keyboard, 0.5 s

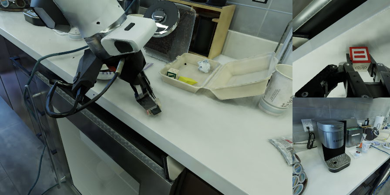R 44 278 373, 52 85 8, -15 -1 99, 30. Camera 299, 5 57 82, 100 -9 0

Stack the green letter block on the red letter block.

> r1 z27
